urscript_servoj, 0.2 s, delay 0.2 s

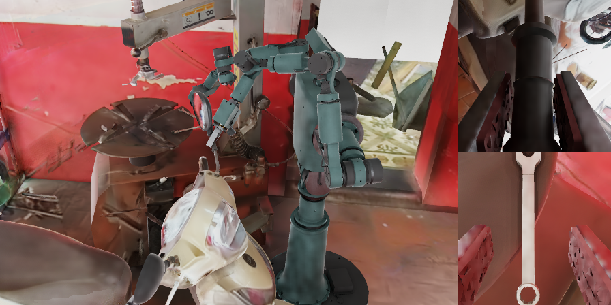R joints -6 100 24 100 135 45 -63, 429 -706 89, 36 -45 -82, -77 -63 0, 36. L joints -86 115 53 -87 28 -68 -27, 408 145 402, 54 42 -73, 22 76 61, 19. Camera 492 1561 1334, -8 -82 -56, -99 10 0
servoj([-0.1010, 1.7421, 0.4202, 1.7482, 2.3498, 0.7788, -1.0980]) # right
rq_move(147) # right
servoj([-1.5043, 2.0027, 0.9252, -1.5218, 0.4825, -1.1829, -0.4650]) # left
rq_move(197) # left

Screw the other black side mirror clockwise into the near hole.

servoj([-0.1029, 1.7429, 0.4238, 1.7510, 2.3549, 0.7787, -1.0966]) # right
rq_move(148) # right
servoj([-1.5589, 1.8878, 0.8504, -1.7012, 0.5782, -1.0034, -0.4150]) # left
rq_move(255) # left
